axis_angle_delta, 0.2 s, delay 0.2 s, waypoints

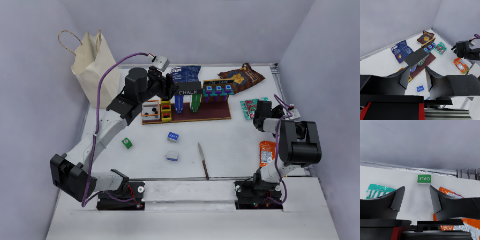R 297 -467 73, 20 -91 -37, -98 -19 -7, 72. L 347 71 333, 73 -64 -25, -62 -77 15, 43. Camera -171 40 954, 49 0 -87, -1 -100 0

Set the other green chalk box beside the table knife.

right position: -1.3 -1.5 -1.2; rotation: 0.01 0.77 -0.64 3.3; gripper: 7.3
left position: 0.0 0.0 0.0; rotation: -0.09 0.87 -0.49 0.6
